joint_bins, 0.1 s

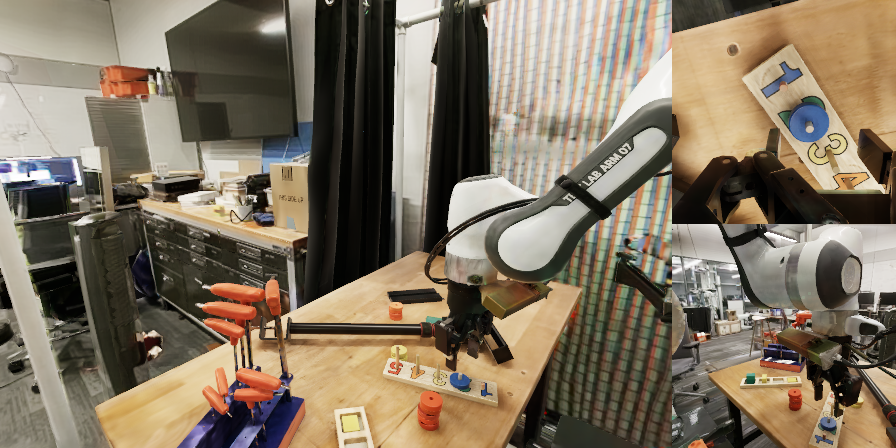R joints 36 -24 -57 -160 -33 143 21, 353 -89 70, -1 1 -100, 21 98 1, 56. Camera 135 456 475, 69 -68 -24, -71 -70 -3

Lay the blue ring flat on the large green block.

128 128 128 128 128 128 128 175
